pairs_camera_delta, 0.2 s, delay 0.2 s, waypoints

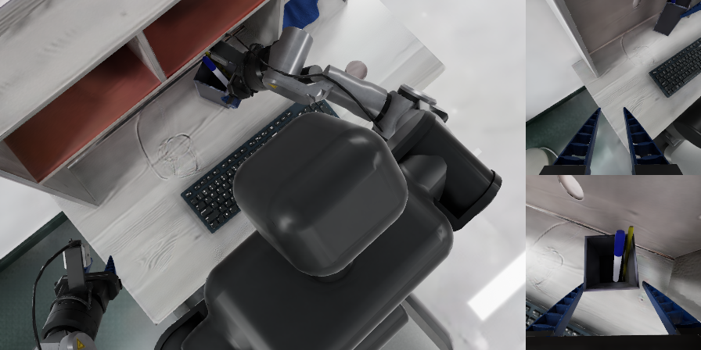R -72 -235 1209, -45 -5 89, 43 -89 17, 100. L -344 185 1031, -7 -46 89, 99 -11 2, 38. Camera 1246, 0 -19 -98

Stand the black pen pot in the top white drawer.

R: position x=-38 y=-14 z=+1 rotation rx=-0.2 ry=-0.4 rz=+0.5 grip=+1 | L: rotation rx=+0.0 ry=+0.2 rz=+0.6 grip=+1
